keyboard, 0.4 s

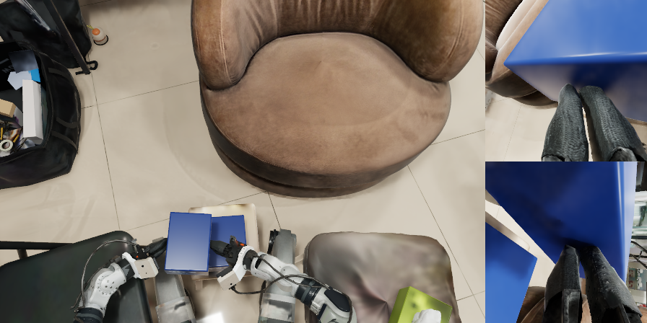R -62 1049 217, -83 40 39, -27 -90 35, 0. L -190 1043 221, 72 34 60, 35 57 -75, 0. Camera 1524, 1 92 40, 100 -1 0

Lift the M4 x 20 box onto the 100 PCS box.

R> d64 f32 w27 e9 l4 L> d72 f30 w27 e1 l1
